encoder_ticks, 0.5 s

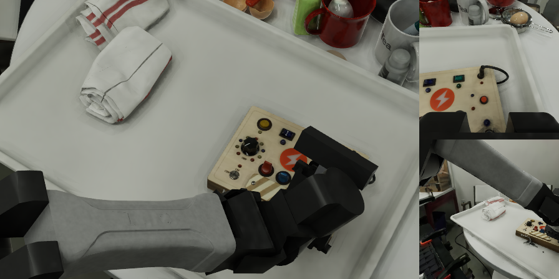R joints -35 141 106 -6 -26 -23, 533 -301 53, 81 -3 -59, -2 -100 2, 10. Camera 169 -383 817, 41 31 -86, 60 -80 0
1650,3653,3255,1975,1752,1792,10

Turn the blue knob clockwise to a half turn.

1710,3582,3131,2048,2033,2041,0
